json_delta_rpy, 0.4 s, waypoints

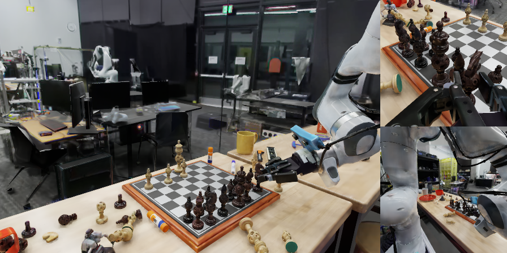R 401 -145 97, 62 71 -35, 75 -66 -2, 25. Camera 58 465 412, 72 -65 -24, -67 -74 3

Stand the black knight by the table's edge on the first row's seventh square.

{"arm": {"position": {"x": 16.4, "y": -9.1, "z": -17.7}, "rotation": {"roll": -0.6, "pitch": -1.5, "yaw": -1.0}, "grip": 0.00}}
